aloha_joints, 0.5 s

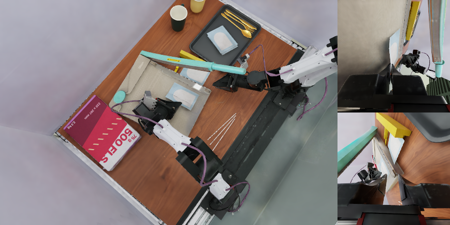R joints 44 84 22 33 28 91, 299 -83 71, 87 20 -45, -37 -34 -87, 35. L joints -6 123 80 -25 57 -27, 391 109 61, 10 -86 -51, 9 -50 86, 1. Camera 268 330 954, 14 -18 -97, -78 -62 0
[-0.100, 2.150, 1.395, -0.443, 1.002, -0.463, 0.01, 0.765, 1.474, 0.384, 0.568, 0.485, 1.582, 0.41]

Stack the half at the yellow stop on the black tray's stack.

[-0.100, 2.150, 1.395, -0.436, 1.002, -0.463, 0.00, 0.735, 1.666, 0.348, 0.857, 0.498, 1.684, 0.39]
